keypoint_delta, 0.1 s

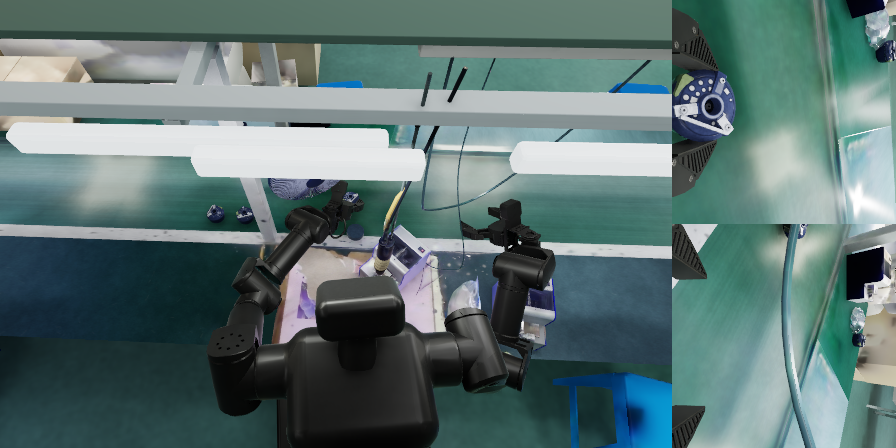R 440 1047 654, -35 57 74, 90 -2 44, 108. L 40 1169 807, 25 65 72, 94 0 -33, 64. Camera 1204, -1 86 51, 100 1 0

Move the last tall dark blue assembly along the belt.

L499478502488497507515497497
